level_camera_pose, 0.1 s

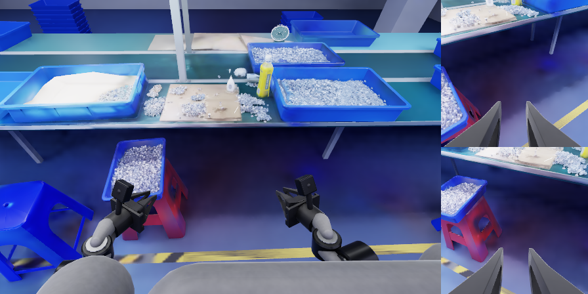R 186 552 358, -40 33 85, 90 0 43, 23. L -200 550 343, 47 29 84, 87 0 -49, 23. Base. Camera 690, 0 71 70, 100 -1 0
R547638340460533585590500543023 L450637336547529584587500451023 B500500500

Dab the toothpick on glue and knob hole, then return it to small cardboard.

R547638340460533585590500543024 L450637336546529584587500451024 B510500500
